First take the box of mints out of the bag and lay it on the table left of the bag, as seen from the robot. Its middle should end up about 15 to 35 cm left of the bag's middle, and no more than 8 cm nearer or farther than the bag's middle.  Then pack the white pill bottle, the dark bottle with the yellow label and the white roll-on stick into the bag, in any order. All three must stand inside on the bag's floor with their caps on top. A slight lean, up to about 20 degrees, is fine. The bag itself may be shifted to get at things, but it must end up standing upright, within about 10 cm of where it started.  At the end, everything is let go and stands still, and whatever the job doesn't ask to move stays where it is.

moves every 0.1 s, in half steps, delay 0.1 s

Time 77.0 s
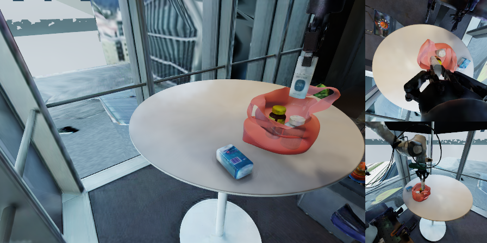C530 R589535378501600499432500427029e643419283

R504488494
R507488496
R509490495
R509492495
R508496498
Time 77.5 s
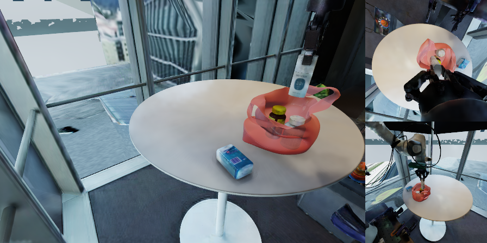C530 R588533378500600500434501425029e643419282

R506500498
R504502501
hold
hold
hold
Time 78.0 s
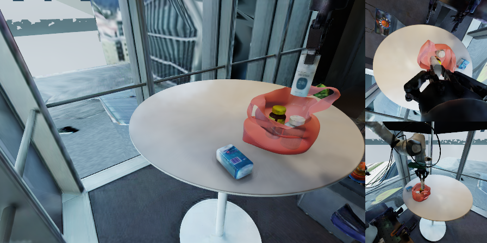C530 R589533377501600501433501425029e644419281

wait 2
R500522500
R504544499498500501490
R502572499
R499594504
R496580508
R494584508
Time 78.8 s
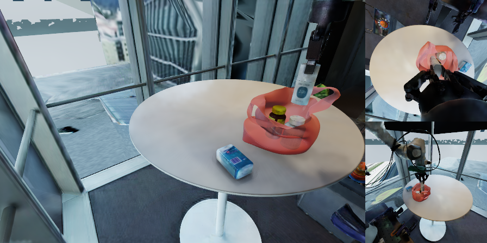C530 R591543376501600499434500425029e643420284

R495586510
R495568510
R495578510
R495586510
R495568510501506502490
